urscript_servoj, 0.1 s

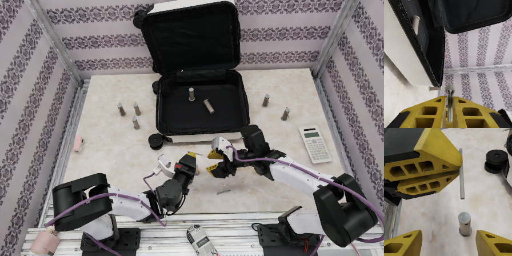R joints 27 73 32 1 -49 -23, 216 -48 136, 9 90 -44, 97 -17 -15, 46. L joints -69 88 22 61 -49 -87, 230 12 167, 92 -38 -6, 1 -14 99, 3. Camera -174 -15 977, 54 3 -84, -2 -100 -4
servoj([0.4754, 1.2819, 0.5652, 0.0214, -0.8502, -0.4093]) # right
rq_move(130) # right
servoj([-1.2015, 1.5446, 0.3806, 1.0697, -0.8566, -1.5246]) # left
rq_move(246) # left

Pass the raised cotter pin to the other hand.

servoj([0.4842, 1.2836, 0.6082, 0.1010, -0.8532, -0.4175]) # right
rq_move(133) # right
servoj([-1.2149, 1.6212, 0.3937, 1.2133, -0.9134, -1.5845]) # left
rq_move(255) # left
